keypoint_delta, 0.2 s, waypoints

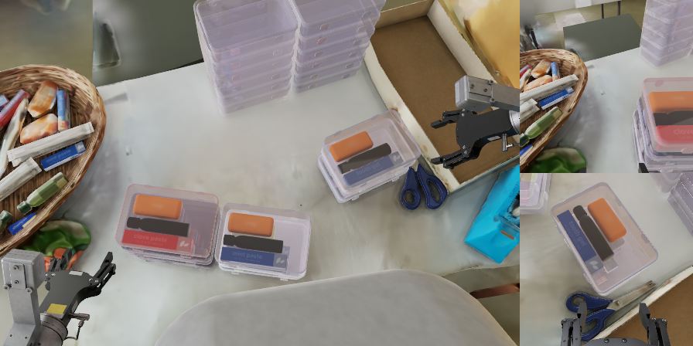R 327 754 327, -56 83 7, 13 1 99, 64. L -294 771 118, 8 61 79, 99 1 -11, 64. Camera 897, 0 94 33, 100 0 0

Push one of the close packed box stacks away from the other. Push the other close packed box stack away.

R478496544565523474513521461 L561535474498508493508510494
